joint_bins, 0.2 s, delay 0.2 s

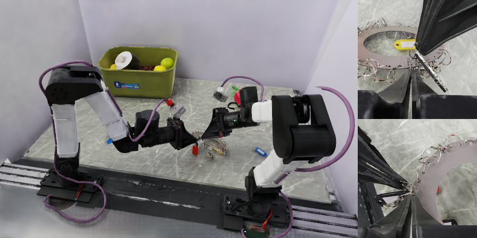R joints 12 70 31 -12 -56 -12, 208 -121 111, 17 88 -44, 79 -39 -48, 1. L joints -66 102 28 65 -11 -15, 193 -83 99, 56 -82 -14, -78 -57 24, 2. Camera -452 -143 705, 77 14 -62, 17 -98 0

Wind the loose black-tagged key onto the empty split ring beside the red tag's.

128 128 128 128 128 126 0 128 128 128 128 128 128 0
